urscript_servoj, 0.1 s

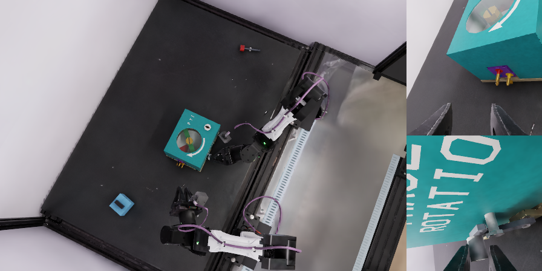R joints 70 109 40 40 32 94, 234 74 54, 75 51 -42, -21 -42 -88, 13. L joints 20 68 34 -20 63 92, 283 244 159, 55 -75 -37, -75 -25 -62, 27. Camera 192 275 1369, 9 -20 -98, -90 -43 0
servoj([1.2258, 1.9020, 0.6921, 0.6933, 0.5589, 1.6371]) # right
rq_move(217) # right
servoj([0.3443, 1.1801, 0.5982, -0.3547, 1.0909, 1.6090]) # left
rq_move(176) # left

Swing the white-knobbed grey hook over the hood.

servoj([1.2256, 1.9044, 0.6804, 0.7177, 0.5588, 1.6452]) # right
rq_move(236) # right
rq_move(178) # left
